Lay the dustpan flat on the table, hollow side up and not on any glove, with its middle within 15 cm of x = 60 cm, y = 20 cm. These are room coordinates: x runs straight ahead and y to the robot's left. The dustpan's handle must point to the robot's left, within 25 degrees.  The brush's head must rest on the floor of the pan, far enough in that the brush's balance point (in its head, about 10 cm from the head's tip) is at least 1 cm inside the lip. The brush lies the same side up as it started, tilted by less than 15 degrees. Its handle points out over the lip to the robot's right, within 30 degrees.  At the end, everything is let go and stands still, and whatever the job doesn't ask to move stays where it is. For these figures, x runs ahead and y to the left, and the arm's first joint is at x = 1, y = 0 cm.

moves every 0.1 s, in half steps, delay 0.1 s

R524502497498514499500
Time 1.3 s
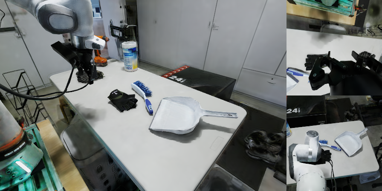C533 R428575401479597509426478564088e362470315

R547502492500528497500
R594504485498550496495
R627504479496568495495
R654506476495582494493
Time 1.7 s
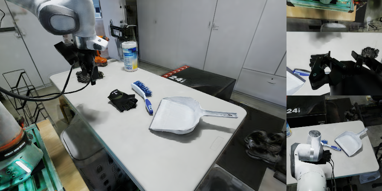C533 R434575400481598511436479574085e363469317

R665508474493588495500
R669510474491590496494
R669510474490590498500
R671510476490590498494
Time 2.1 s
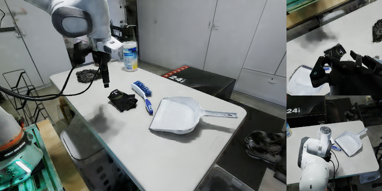C533 R456576396490598516473481595077e369468324

R671510476488590499500
R672510474488590499493
R672512474487590501500
R675512473489590502494
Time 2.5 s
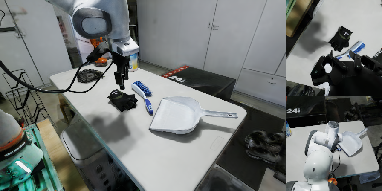C533 R479576392498599515518485597070e380467333

R675512473489590502500
R678512473489592502494
R678514473489592505500
R675514473489592505493
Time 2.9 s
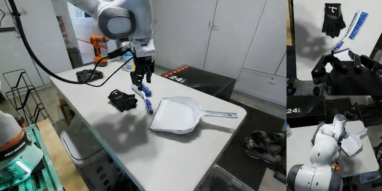C533 R502577388504599511560489579064e395471341

R672516471490590508500
R670518473489590509494
R670522473490590510500
R668526476492590511493
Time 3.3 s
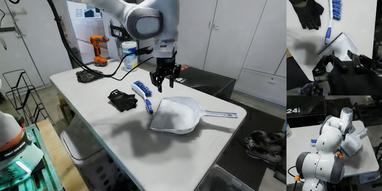C533 R526579384505600506589493545057e412479349

R666530479495588511500
R652534485496580509500
R640536488499572509500
R617536494500556507500
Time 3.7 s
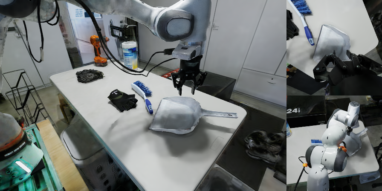C533 R547583379503600501600497503052e429494355

R597534497498542506500
R565522501499524504500
R541512504500514503500
R521502508502508501500
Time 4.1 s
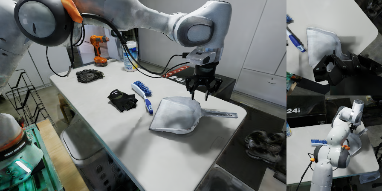C533 R560588378500600499599499483052e441510356

R510494507
R505492503
R502494501
hold
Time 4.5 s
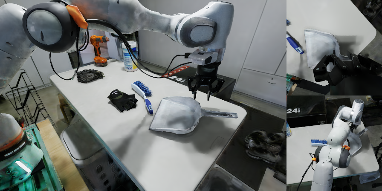C533 R561588378501600499598499482052e443513356

hold
R500504500
hold
hold
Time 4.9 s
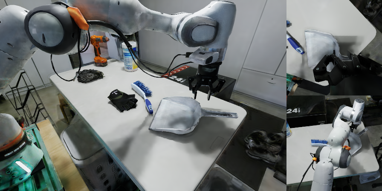C533 R561588378500600500598500480052e444514355

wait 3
R493518507500498500500
R486536512
R486560512500496500500
R489576509
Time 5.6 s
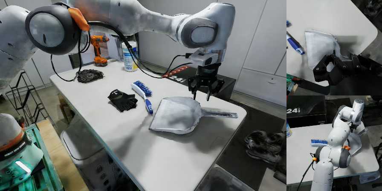C533 R561590379499600500598501481052e444515356

R494574505
R496564502
R497542500501496498460
R499524502502496497460
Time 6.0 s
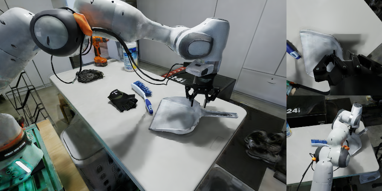C533 R560600380499600499598501480050e444516357

R498510503502496497460
R498504503502496497461
R498504503502496497470
R498504503502496497479
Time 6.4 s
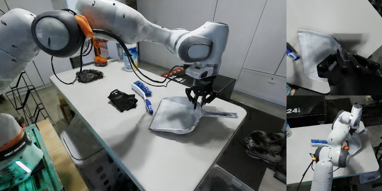C533 R560602380499600499598501480014e444517357

R496504502501496498487
R496504502501496498487
R496486502501496498487
R496470502
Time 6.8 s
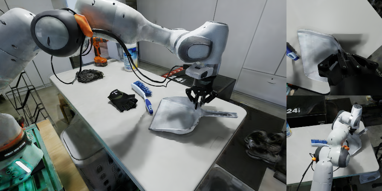C533 R560601380499600500598501481014e444516357

R496430502
R496396502
R490374500
R489362502499500502490
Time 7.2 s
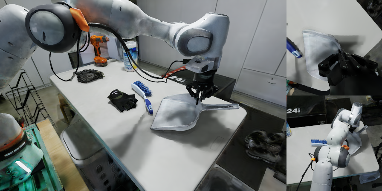C533 R560593381501600501598500482009e442513357

R483378503496500502493
R475396504495502504494
R478432500494502505494
R483460493492504504494
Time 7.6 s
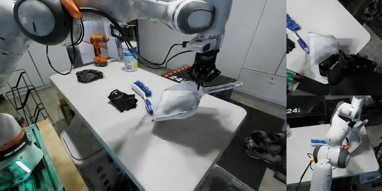C533 R558576383502600503599499484006e440508356

R488480489492504504494
R490488486492504504494
R491490484492504504494
R491490484492504504494
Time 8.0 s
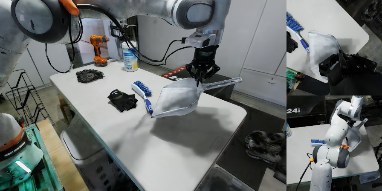C533 R558574384501600504599499484006e439507356

R494488488493504503494
R497488493494504501494
R501492498
hold
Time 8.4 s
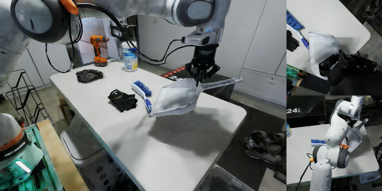C533 R556573382500600501598500482006e439507356

hold
R503504500
R503506500
R503506500
R504504501
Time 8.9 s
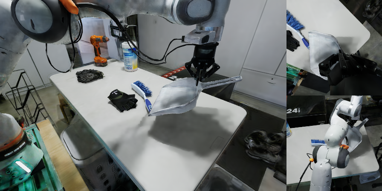C533 R556572382500600500598500482006e439507356

R504502501
hold
hold
hold
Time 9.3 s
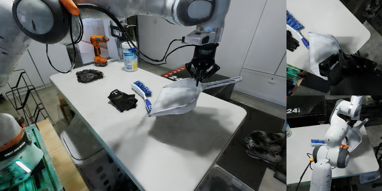C533 R557573382500600500598500482006e440508357

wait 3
R484496513502490501494
R467490526500478503494
R434484549502460504494
R404480567503444507494
R371480583501432508494
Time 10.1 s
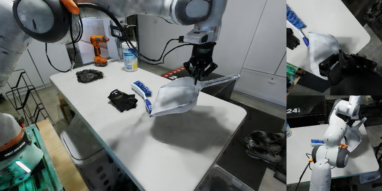C533 R554572386499600499600501492006e438506358

R354486590503424510494
R340494593503418510494
R335502589503416510494
R334508584501416508494
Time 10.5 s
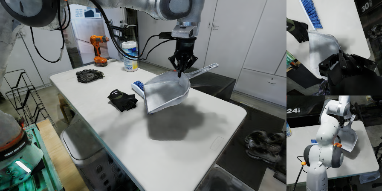C533 R538570401496600498596505528006e429497362

R335510582500416507494
R337510579500416507494
R340510578498414506494
R343508578498414506494
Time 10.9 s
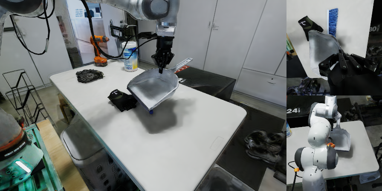C533 R518572417492600495576509564006e418488363

R347508576497414505494
R350508575497416505494
R352508575496416502494
R354508576496414502494
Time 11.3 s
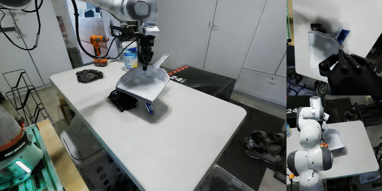C533 R497573431492599489544514589006e410484365

R355508574494414501494
R358506574496414499494
R361506573496414499494
R362506575496414499494
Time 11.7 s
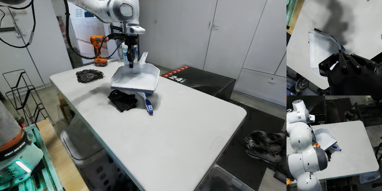C533 R476575446495598483505517598006e404482368

R365506574494414498494
R368506576495414497494
R370506577495414497494
R373512577495416497494
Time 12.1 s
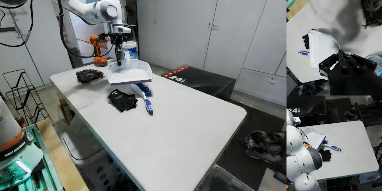C533 R456576460503598480465520591006e398482372

R376520579493416495494
R395548570496424495494
R413572561496432495494
R446592538498454496494
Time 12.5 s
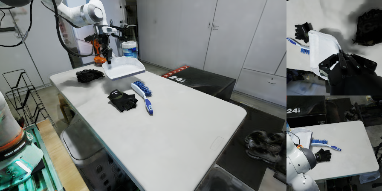C533 R438579473512597480434523571006e394483376

R473600518498472499494
R490592503500484500494
R497580498501488498494
R498558496501490498494
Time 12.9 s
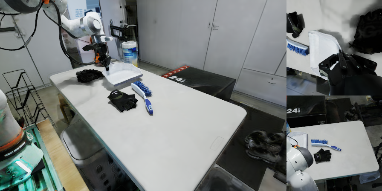C533 R433595477515597480425524562006e394487381

R496542495501492498494
R496524495501494498494
R496512495504494498494
R495506497504494498494
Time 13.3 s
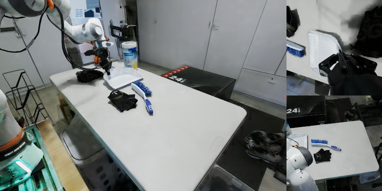C533 R433600477515597480424525561006e395489383

R493506495504494498494
R493506493501494498494
R493504493
R491504491
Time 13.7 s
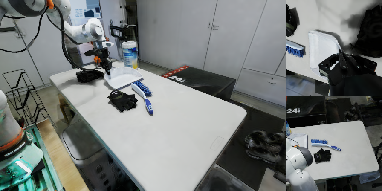C533 R433600477516597481424525560006e395489383

R492502494
R492500494
R495498497
R498498496
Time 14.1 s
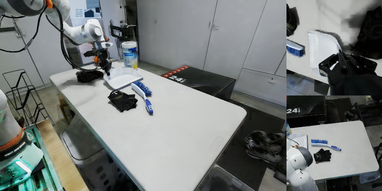C533 R433601477517597481423525559006e394488382

hold
hold
hold
hold
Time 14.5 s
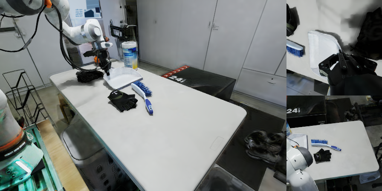C533 R432601476517597481423525559006e394488382

R500498500500502500534
R500498500500502500534
R500498500500502500531
R502498501502502501523
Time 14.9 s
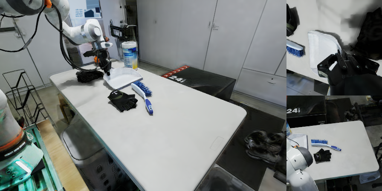C533 R432601476517597481423525559022e394488382

R500496503502502501514
R499494502500500500506
R493470507
R488448511
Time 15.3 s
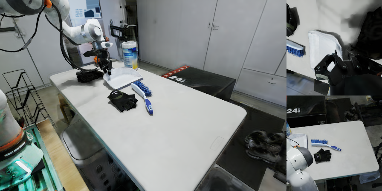C533 R433600476517597482423525559041e394487382

R492410504500510503500
R498382496499520504500
R526392467501544506500
R555416439504566505500
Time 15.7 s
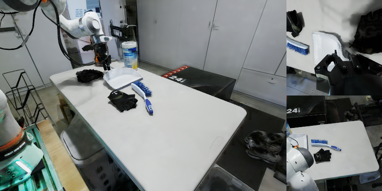C533 R433589476516597482426524563041e393485378

R580456414505582506500
R592484401507590507500
R589502394505592506500
R582506394507592505500
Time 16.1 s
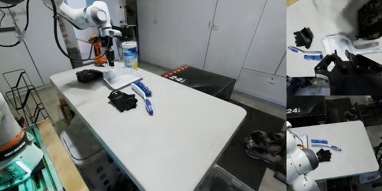C533 R446580465506598482456519588041e394481372

R578504399509592501500
R575502404510592500500
R577502405511592498500
R577504405511592498500
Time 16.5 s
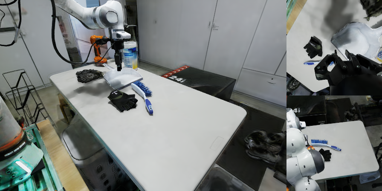C533 R461581449498599485501515599041e397478365

R578506406512592496500
R577510407511592495500
R578514410509592494500
R579518411509592494500
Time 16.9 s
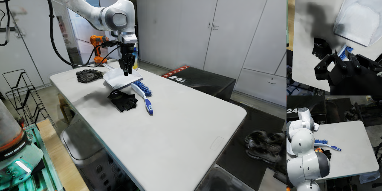C533 R476582433495600492546509588041e399476359

R580526414507592493500
R578532416507592493500
R573536424506586492500
R566540434505578493500
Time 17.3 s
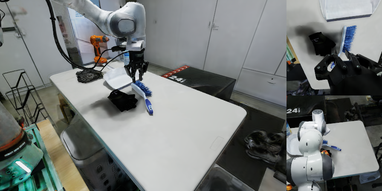C533 R490586418497600498581504558041e401475356

R553540452503560495500
R546540466502546497500
R531530487501528498500
R518522503500516500500
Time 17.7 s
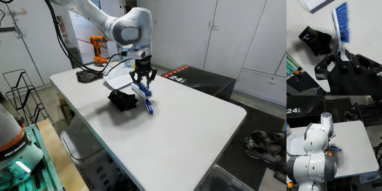C533 R498591407500600500595500532041e403476354

R509512511502508501500
R507508515
R507506515
R505506513
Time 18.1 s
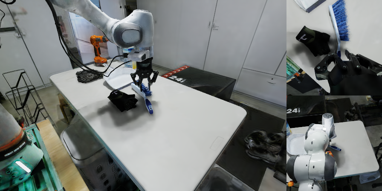C533 R499592406500600500596500528041e404476355

R506506512
R506504512
R506502509
R504500508
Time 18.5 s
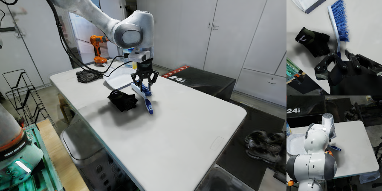C533 R499593407500600501596500527041e404477355

R501500506
hold
hold
R497498498
